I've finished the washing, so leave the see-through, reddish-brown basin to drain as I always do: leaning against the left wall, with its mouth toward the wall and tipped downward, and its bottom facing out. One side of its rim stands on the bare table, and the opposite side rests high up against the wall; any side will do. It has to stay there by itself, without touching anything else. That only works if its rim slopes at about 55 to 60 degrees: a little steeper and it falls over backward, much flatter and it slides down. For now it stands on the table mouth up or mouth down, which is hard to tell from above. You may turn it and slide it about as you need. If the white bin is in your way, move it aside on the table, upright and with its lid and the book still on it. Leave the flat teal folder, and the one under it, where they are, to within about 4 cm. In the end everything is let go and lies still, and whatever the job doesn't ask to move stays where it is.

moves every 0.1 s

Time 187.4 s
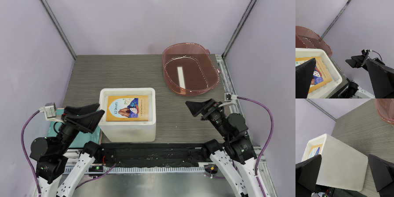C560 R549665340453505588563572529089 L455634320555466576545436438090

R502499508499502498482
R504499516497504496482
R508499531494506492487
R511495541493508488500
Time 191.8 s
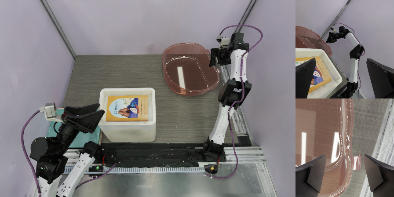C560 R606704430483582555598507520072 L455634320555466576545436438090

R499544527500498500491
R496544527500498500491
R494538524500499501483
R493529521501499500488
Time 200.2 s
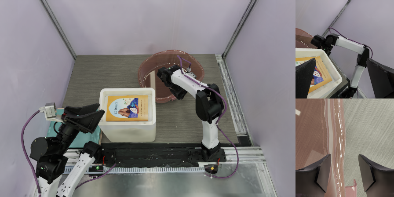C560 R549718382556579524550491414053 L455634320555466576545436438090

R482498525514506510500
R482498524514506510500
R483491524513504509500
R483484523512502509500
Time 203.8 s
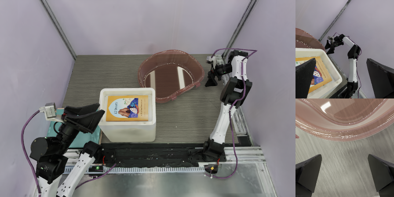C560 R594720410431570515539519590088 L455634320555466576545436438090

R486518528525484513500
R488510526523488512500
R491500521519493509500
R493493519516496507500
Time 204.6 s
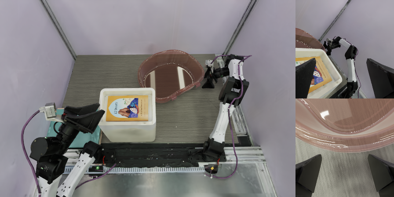C560 R590728414421560514523507597088 L455634320555466576545436438090

R497491513509500504500
R498493511507500503500
R499498506504500502500
R500499502
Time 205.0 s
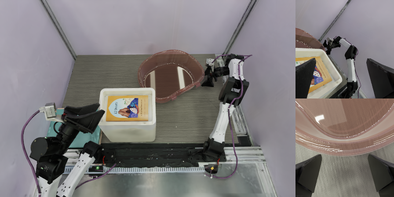C560 R589726417419556518523501597088 L455634320555466576545436438090

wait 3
R501501499
R501501499
hold
R501501499
hold
hold
R496504499499501499500
R492506500
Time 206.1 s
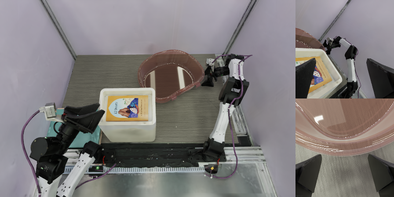C560 R589727417419556518523501597088 L455634320555466576545436438090

R485508501499502499500
R480502503500503499500
R475494506502502498500
R472485511505501497500
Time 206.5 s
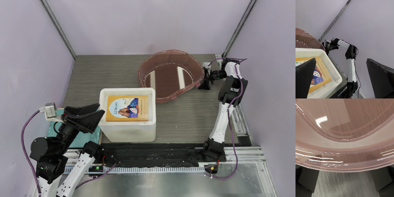C560 R585734416419556517525506597088 L455634320555466576545436438090

R473481511506501498500
R475483508505502499500
R472485505504503500500
R465485505504503500500
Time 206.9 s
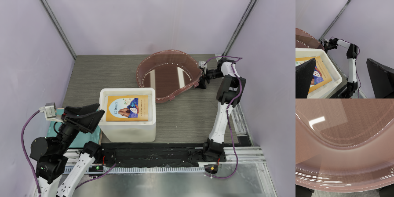C560 R579733417420556520527505596089 L455634320555466576545436438090

R453484505504503501500
R445483507505502502500
R437483508505503503500
R434483510506504504500
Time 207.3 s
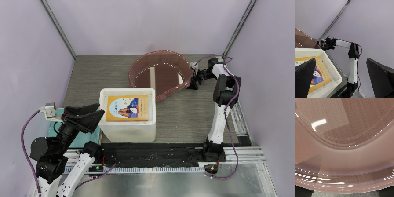C560 R564734416419556520528507596089 L455634320555466576545436438090

R432482511507506504500
R431481513508506504500
R431480515508507504500
R432480516509508504500
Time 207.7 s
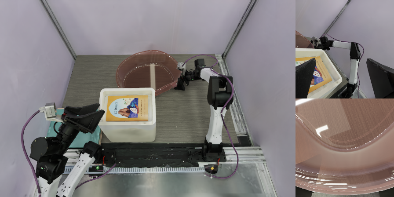C560 R543734416417552522530508595089 L455634320555466576545436438090

R433481516508509503500
R434481516508509503500
R434480517509509503500
R434481517509510504500
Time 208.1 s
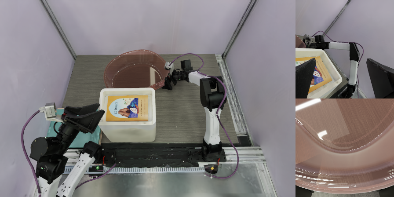C560 R525733417417550525533507594089 L455634320555466576545436438090

R434484515508510504500 L501503506499498502482
R434487515507510505500 L502506512497497504482
R433492515507510505500 L502512524494494507486
R432494517507510505500 L503518535491492510500
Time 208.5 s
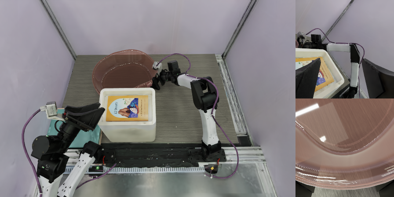C560 R503732418417547530536506593089 L455635323554469578548435441072

R431491519507511505500 L499525547488488514500
R431487520508511505500 L493528553487484517500
R431484520508511506500 L483528556488482518500
R431483519508511506500 L479525553489484519500
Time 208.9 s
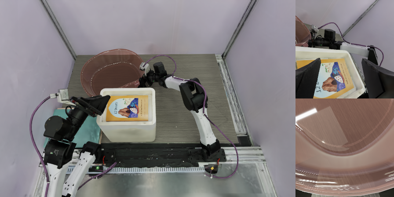C560 R483734420417545534540505591089 L453645340542490590566435462072

R437484518508511506500 L475522548490486519500
R442485516507510506500 L475520544490488519500
R452485514507509506500 L468519542490488519500
R460485514506509505500 L459519542490486519500
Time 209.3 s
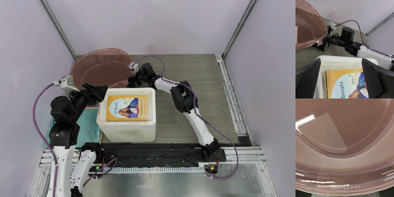C560 R466734422417541539544503590089 L444653356528510595581443482072

R471486512505508504500 L452520540490485520500
R478487510505508504500 L451521537490487520500
R491486507504507503500 L451525533490489520500
R501485506504506503500 L448527530490488520500
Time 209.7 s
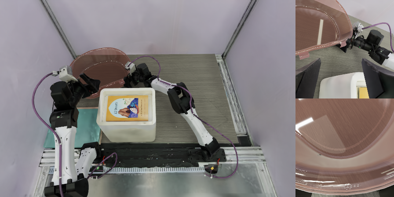C560 R461734423418540541546503589089 L431662367513526596589454500072

R520480505503506503500 L449531526489489520500
R536475504503507503500 L450534523488490520500
R558460503502508504500 L453538518487491520500
R577447507501510505500 L456543515486492520500
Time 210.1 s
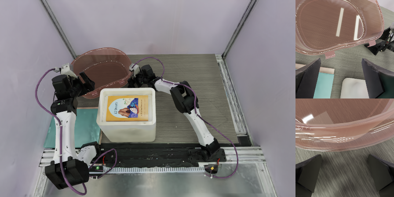C560 R472735420420544541548506587089 L417678376498546589595472517072

R585438507503511507500 L463546510486493519500
R583430503505511508500 L469550506486494518500
R574427490506510508500 L475546501487495516500
R568428480507510507500 L481539500489497514500
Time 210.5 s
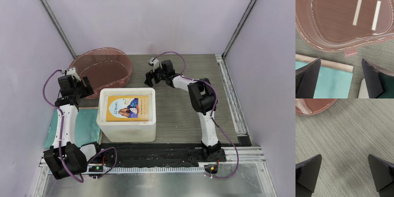C560 R502724420426545550560510580089 L409695377487560579596489525072

R558433465509513503500 L486528500493498512500
R553437455510516500500 L490520500495499510500
R548445458511518498500 L492510500498499507500
R546452467511519497500 L493503502500499505500
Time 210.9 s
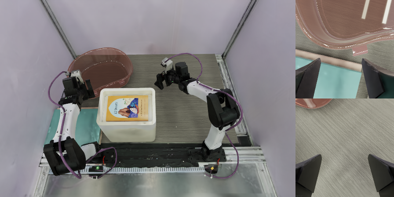C560 R517707405431542559567506574089 L407701377482564574597497525072

R541465483509518498500 L494500502501499504500
R536480490506516498500 L496500502501499503500
R527491498503512499500 L497501501
R519496501502510500500 L497501501
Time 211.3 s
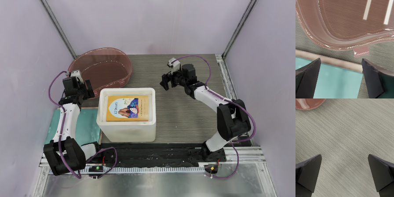C560 R525702401438541567574502567089 L407701377481564575597499526072

R511495502503507500500 L497501501
R507493501504506501500 L498500501
R506493501504506501500
R506492502504506501500
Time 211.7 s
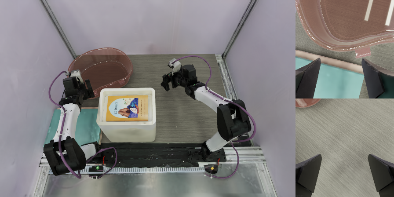C560 R527703400440543568576502565089 L406701377480563575596500526072

R505489503505505501500
R502487504506503501500
R500489504505501501500
R499495502
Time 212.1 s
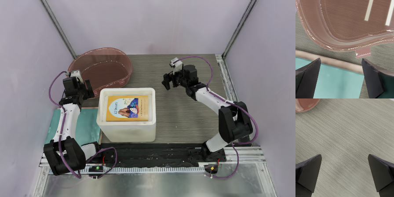C560 R528700401443540572578500562089 L406701377479563575596500526072

hold
R499502500
R499503499
R499503499
R499503499
R500503499
R500503499
R499503499
R499503499
R499503499
R500502500 L510501500495497498500
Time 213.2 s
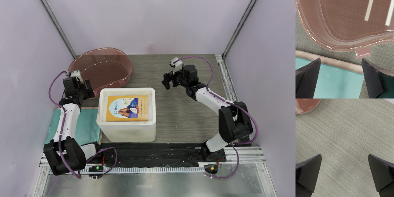C560 R528699402443538572578500562089 L406701377479563575596500526072

R500502500 L520501500491494496500
R500502500 L528503500486489494500
R499502499 L527500501484484493500
R499502499 L518504500483480493495
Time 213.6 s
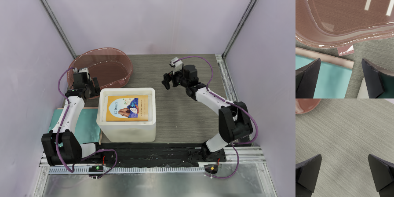C560 R528699402442538572578500562089 L417704380481573565596500529071

R499502499 L510510498481479493495
R500502500 L501514497484481494488
R500502500 L496513496488485496491
R500502500 L496508497492489498494
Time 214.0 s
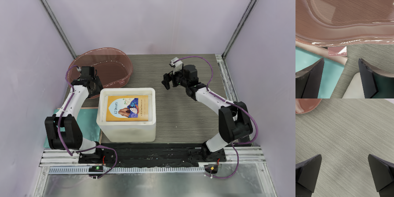C560 R528699402442538572578500563089 L419709381478583551592500540060

L495503499496492499494
L495500503499494500494
L494499504501495500495
L494498504501496501500
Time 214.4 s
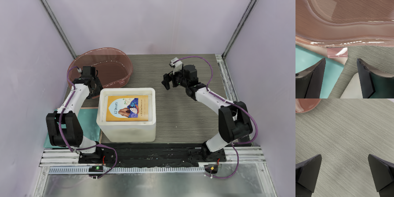C560 R528700401442539572578500563089 L419712380477586546590501543054

L493499505501496501500
L493501506501496501500
L493500505501496501500
L493498504502496501500
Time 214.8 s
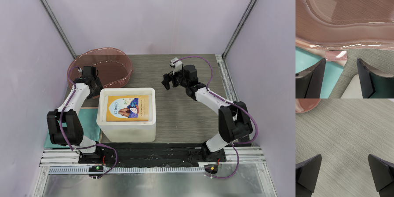C560 R528700401442539572578500563089 L419713381477586546590501544054

L493496502502496501500
L493496502502496501500
L493496501501496501500
L493496500501496501500
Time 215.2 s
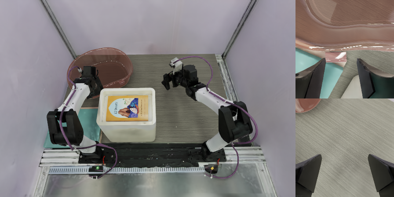C560 R528700401442539572578500563089 L419713382476585546590501544054

L494497500501496500500
L495497500
L498497500
L499497500
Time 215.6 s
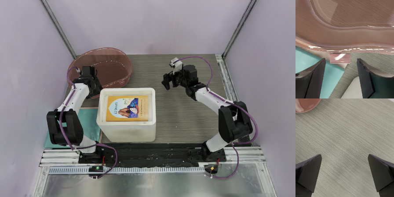C560 R528700401442539572578500563089 L417713382475585546588501547054

L500497500
L501497500
L501497500
L500497500
L500497500
L500497500
L501498500
hold
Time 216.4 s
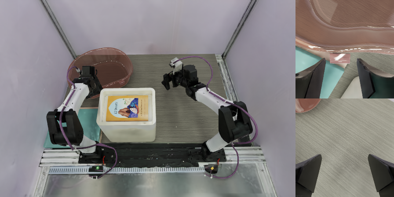C560 R528700401442539572578500563089 L417713382475585546588501547054

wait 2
L499500501500501500492
L498501502500501500492
L498501502500501500460
L499501502500501500460
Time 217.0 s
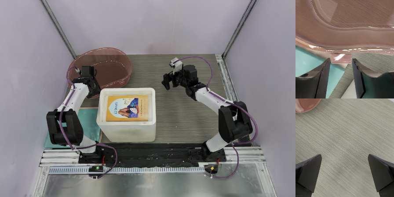C560 R528700401442539572578500563089 L417713382474585546588501548035

L501501502500501500463
L501501502500501500468
L501501502500501500468
L501501502500501500468
L501501502
L501501502
L501501502
L501501502
L501501502
L501501502
L501501502
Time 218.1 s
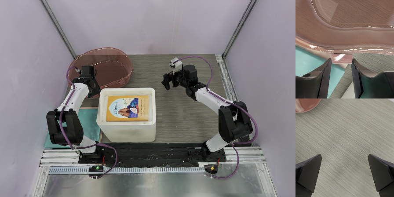C560 R528700401442539572578500563089 L417713382474585546588501548033

hold
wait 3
L498497502503501501490
L496492504505502502490
L492484507509502505490
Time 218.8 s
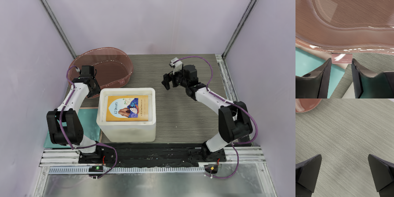C560 R528700401442539572578500563089 L416713383475585546588501547033

L488477509514502507490
L483466512520502509490
L479457514525502511490
L477447519530501512490
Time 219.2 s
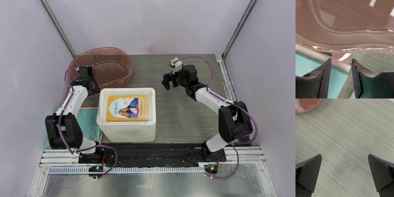C560 R528700401442539572578500563089 L414708384473578556591502541033

L477442524533501513490
L478440526534500513490
L479440526535500513490
L481439526536499512490
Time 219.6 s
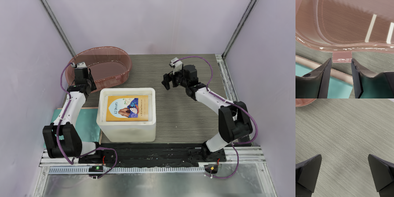C560 R528700401442539572578500563089 L410700388469564570593504537033

L482437525537499511490
L483433525539498511490
L483431524540498511490
L485429522541498510490
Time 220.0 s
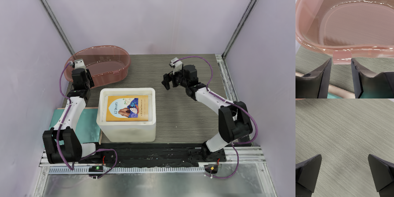C560 R528700401442539572578500563089 L407691394466541585594505535033

L485427521541499510490
L486423519542499510490
L488420517543499510490
L490419514543500509490
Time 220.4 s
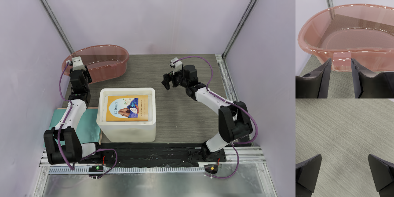C560 R528700401442539572578500563089 L405681400465516592594506534033

L491419512543500509490
L492421510542501508490
L494422507541502508490
L496421504542503508490
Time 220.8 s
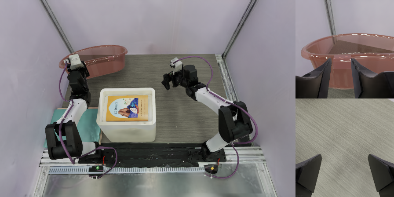C560 R528700401442539572578500563089 L402669406466491594594507535033

L498418501542504508490
L500416498543505508490
L501426492536505506490
L502419490538505506490
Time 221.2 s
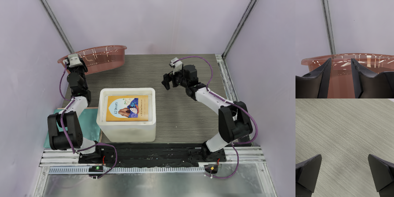C560 R528700401442539572578500563089 L401662410470471591594506533033

L503424486533505504490
L503420486535505504490
L503422485535505504490
L502426485533504504490
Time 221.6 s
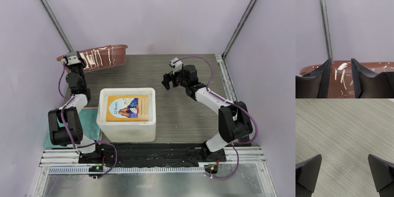C560 R528700401442539572578500563089 L401653412474456586595506531033

L502430483531504503490
L502439480527504502490
L502445478524503501490
L502451478521503500490
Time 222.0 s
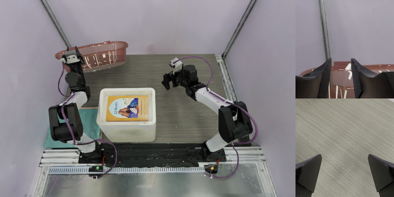C560 R528700401442539572578500563089 L401647413477447582595505530033

L501456479519502499490
L501459480517502499490
L501460481517502499490
L501463481516502499490
